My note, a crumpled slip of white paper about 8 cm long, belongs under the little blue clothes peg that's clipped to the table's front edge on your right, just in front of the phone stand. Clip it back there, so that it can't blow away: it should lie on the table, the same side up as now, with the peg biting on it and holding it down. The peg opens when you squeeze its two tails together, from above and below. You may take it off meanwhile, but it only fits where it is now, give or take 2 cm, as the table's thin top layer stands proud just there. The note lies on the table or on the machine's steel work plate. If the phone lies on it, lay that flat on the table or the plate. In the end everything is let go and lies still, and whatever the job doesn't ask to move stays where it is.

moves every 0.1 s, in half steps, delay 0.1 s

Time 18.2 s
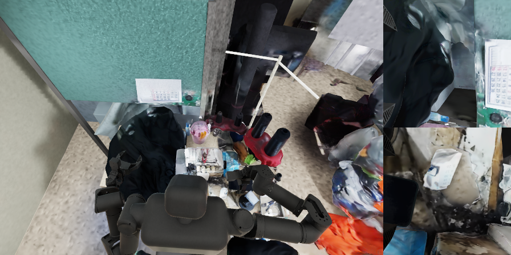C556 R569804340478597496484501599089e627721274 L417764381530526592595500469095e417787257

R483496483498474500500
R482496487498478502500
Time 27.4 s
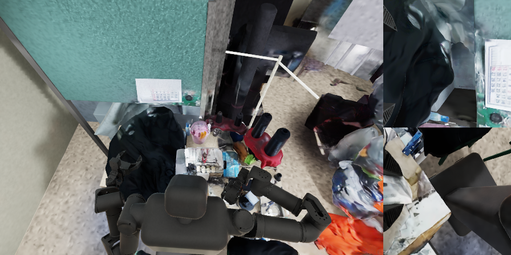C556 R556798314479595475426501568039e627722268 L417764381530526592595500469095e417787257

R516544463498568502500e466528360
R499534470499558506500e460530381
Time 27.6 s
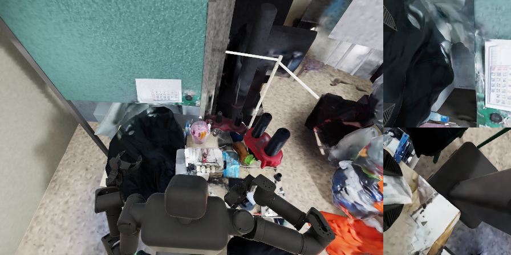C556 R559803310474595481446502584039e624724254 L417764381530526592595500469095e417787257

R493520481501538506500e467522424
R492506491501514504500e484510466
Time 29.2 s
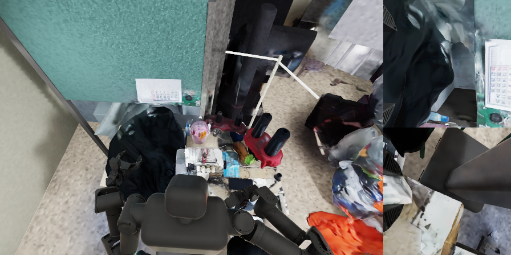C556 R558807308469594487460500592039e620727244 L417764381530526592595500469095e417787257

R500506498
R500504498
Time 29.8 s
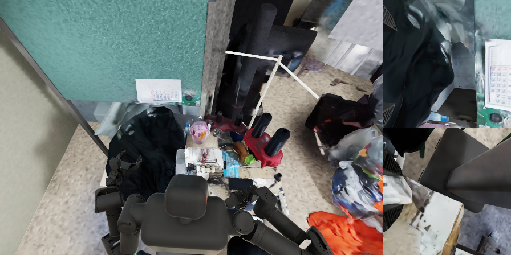C556 R557808308469594487460500592039e620727245 L417764381530526592595500469095e417787257

R500506500
R502506500
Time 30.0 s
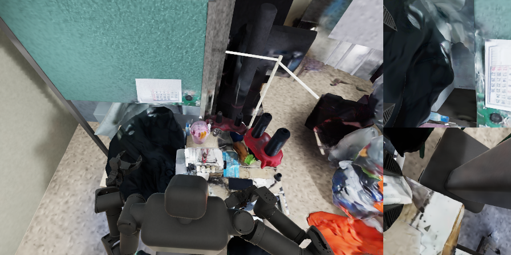C556 R557809308469594487460500592039e620727245 L417764381530526592595500469095e417787257

R502506500
R500500500
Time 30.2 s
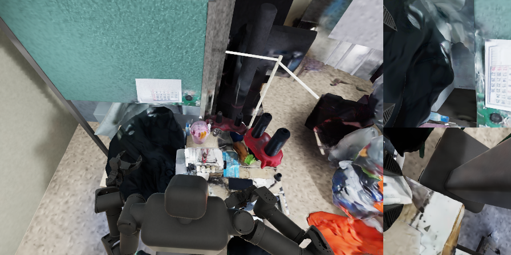C556 R557809308468594487460500592040e620727245 L417764381530526592595500469095e417787257

hold
hold
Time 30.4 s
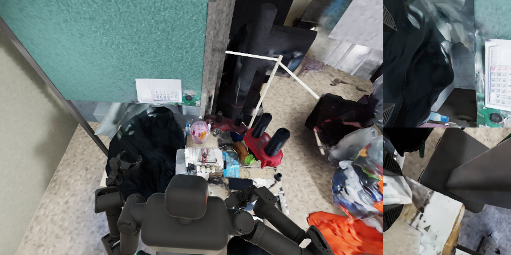C556 R557809308469594487460500592040e620727245 L417764381530526592595500469095e417787257

hold
R501500496
R503498493
R503498491
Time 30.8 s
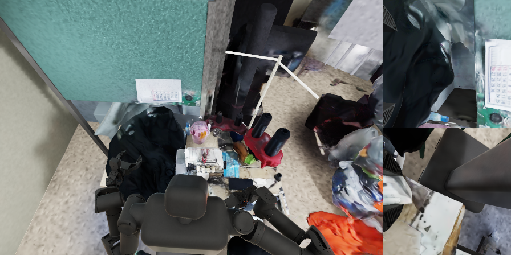C556 R557809307469594486460500592040e620727245 L417764381530526592595500469095e417787257

R503500491
R501500496
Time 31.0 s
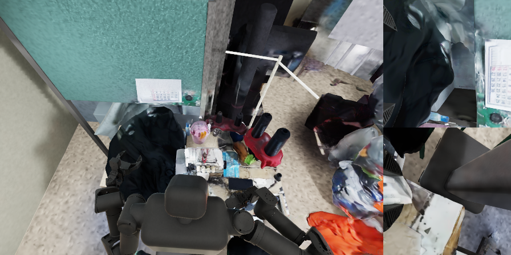C556 R558809306469594487460500592040e620727244 L417764381530526592595500469095e417787257

hold
R500500498500500500518
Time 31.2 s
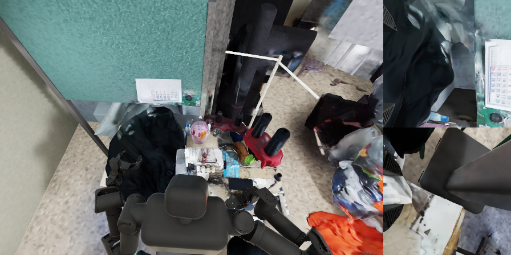C556 R558809306469594487460500592040e619727243 L417764381530526592595500469095e417787257

R500498498500500500518
R500498500500500500514
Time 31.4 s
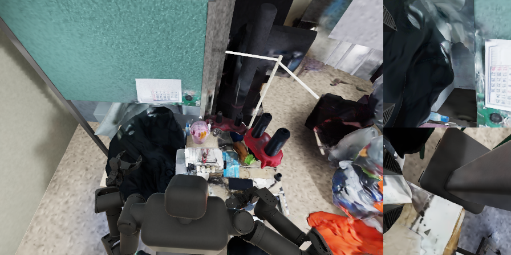C556 R558809306469594486460500592051e619727243 L417764381530526592595500469095e417787257

R500498500500500500505
R500474500
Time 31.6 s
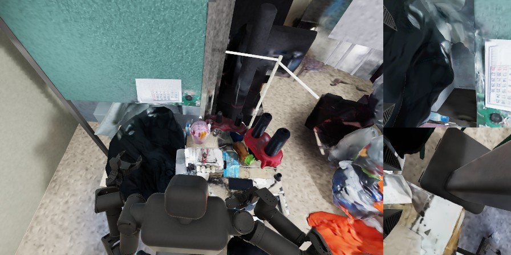C556 R558809306469594486460500592056e619727243 L417764381530526592595500469095e417787257

R500448500
R499464504
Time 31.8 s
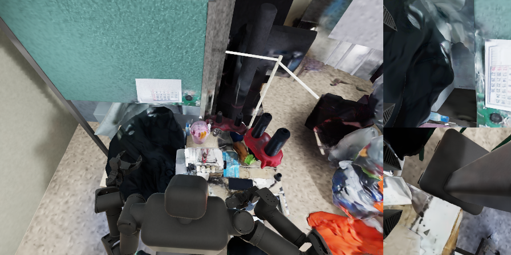C556 R558804306469594485460501592056e618727241 L417764381530526592595500469095e417787257

R499488506
hold
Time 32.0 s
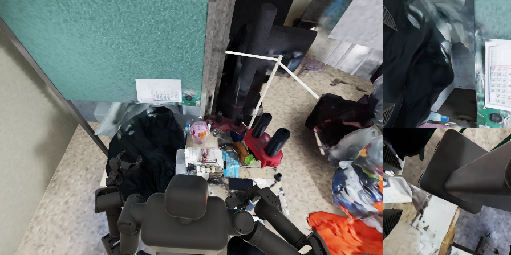C556 R558802306469594486460500592056e618727240 L417764381530526592595500469095e417787257

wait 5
R507500493514504502493
R512500486529508503493
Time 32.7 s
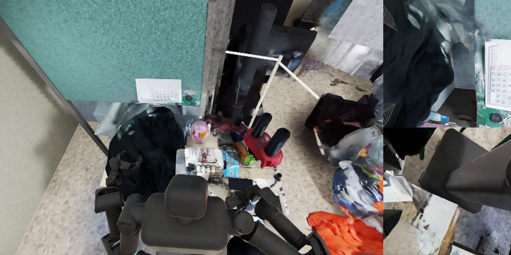C556 R558802306468594491460495592055e614726235 L417764381530526592595500469095e417787257

R514500477531512503494
R514500477531512501500
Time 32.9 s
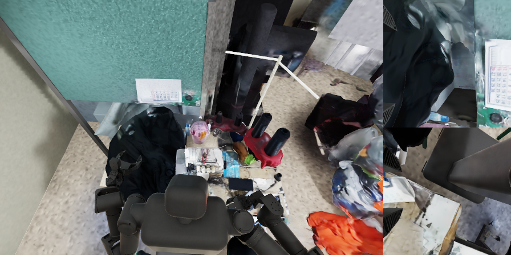C556 R559802305467594504464483592050e605724223 L417764381530526592595500469095e417787257

R514500477531512501500
R516500477531512503500
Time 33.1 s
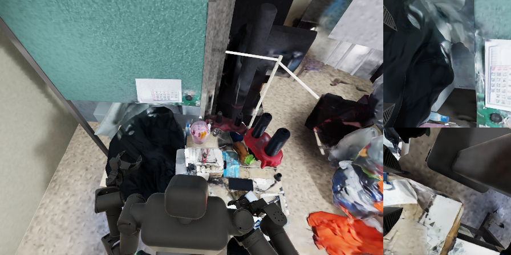C556 R560802303466593517467471590049e593721213 L417764381530526592595500469095e417787257

R520502476531514501500e376478438
R520502476529514501500e381480453
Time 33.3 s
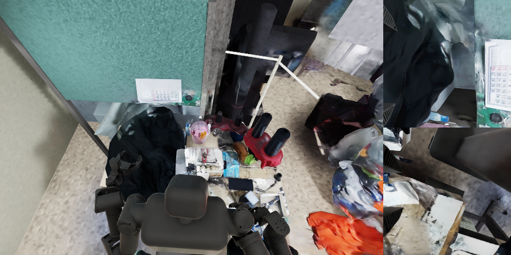C556 R562801301467589530471460587049e581718207 L417764381530526592595500469095e417787257

R516502477531514503500
R518502475531512501500
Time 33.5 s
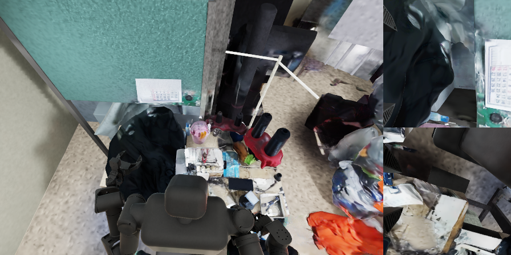C556 R563801300467585542475449582049e569717203 L417764381530526592595500469095e417787257

R518502477531512503500e421480489
R519502479531514503500e455456497
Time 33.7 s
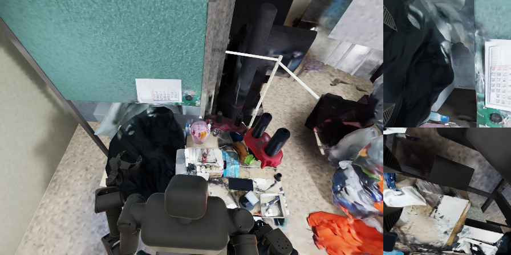C556 R565801298469578554479438576049e560715201 L417764381530526592595500469095e417787257

R515508471527512504500
R514508473529510503500
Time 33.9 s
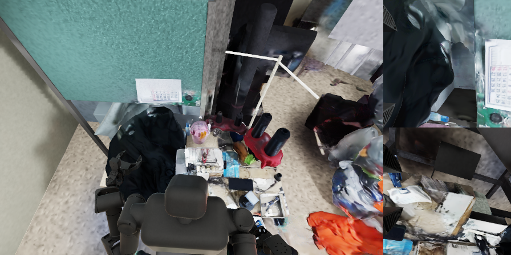C556 R566801296470571564482430569049e557711201 L417764381530526592595500469095e417787257

R512512478529510505500e501470504
R509514478529510505500e502488502
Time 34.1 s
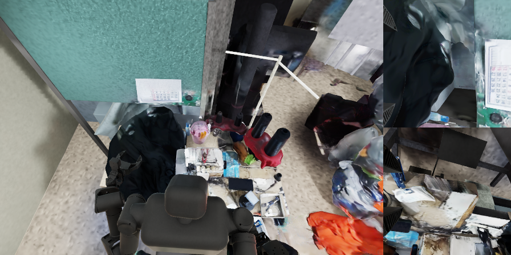C556 R568801295472562573485422560049e556709201 L417764381530526592595500469095e417787257

R507516481529510505500
R507518483530510507500
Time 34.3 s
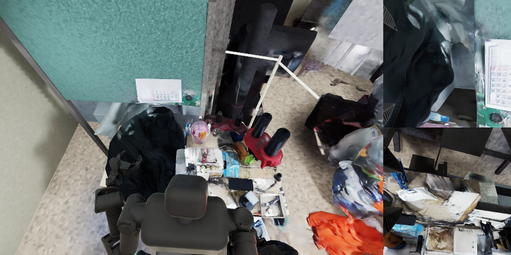C556 R568802293473552581488415551049e556710201 L417764381530526592595500469095e417787257

R510518486532510507500e508534497
R510518486533510505500e520532499
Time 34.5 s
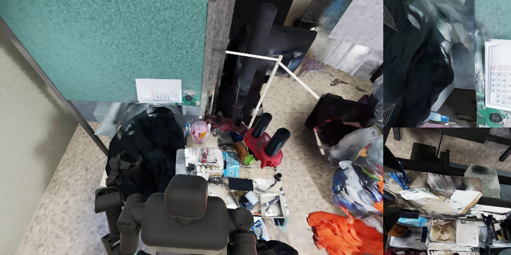C556 R570803292475541588491409540049e556713201 L417764381530526592595500469095e417787257

R505520483531508505500
R506520485530508507500
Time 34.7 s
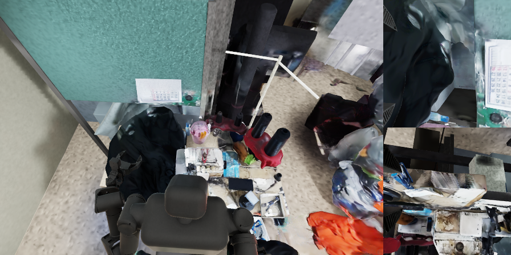C556 R570805291477529593494404529049e557718201 L417764381530526592595500469095e417787257

R505516491517506505500e529522503
R503518495512502502500e543512505
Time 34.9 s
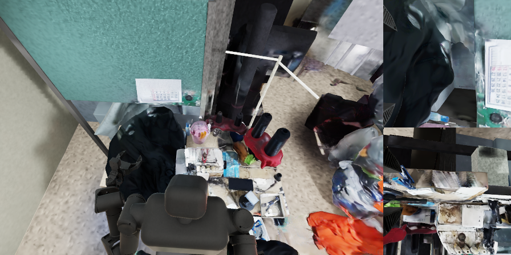C556 R572806291479521595496402521049e559721201 L417764381530526592595500469095e417787257

R497516494515500504500
R499520496517502505500
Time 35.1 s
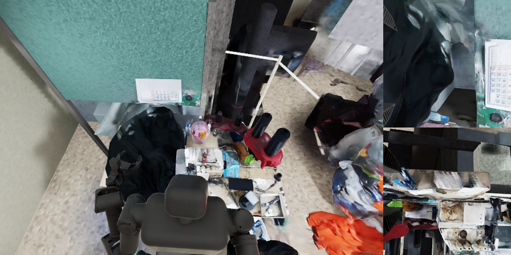C556 R572807290479516596497401515049e562723202 L417764381530526592595500469095e417787257

R500516500515502504500e536526508
R501514504509500503500e546510508
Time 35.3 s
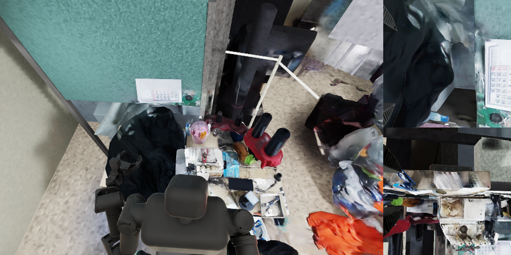C556 R572808291480509598497400509049e565726202 L417764381530526592595500469095e417787257

R494512503503498504500
R497508505502500502500
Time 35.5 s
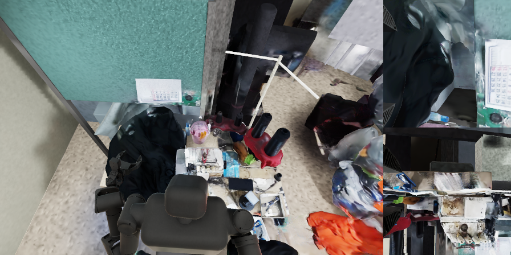C556 R572809291479508597499400508049e568728203 L417764381530526592595500469095e417787257

R497506505504502501500e530502507
R497506505e536500510
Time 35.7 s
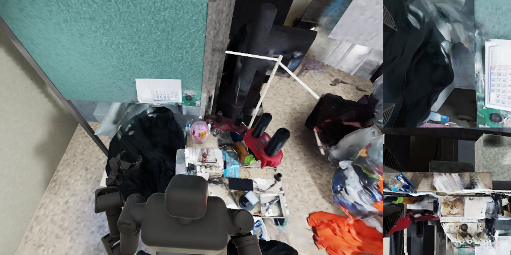C556 R572809292480505598498400505049e570728204 L417764381530526592595500469095e417787257

R492508499502498502500
R496506501
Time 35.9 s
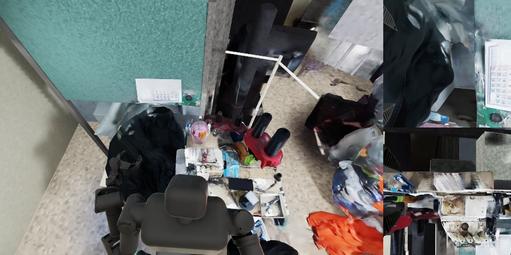C556 R571810292480504598499400504049e572729204 L417764381530526592595500469095e417787257

R498506502
R498506502502500502500e521504507
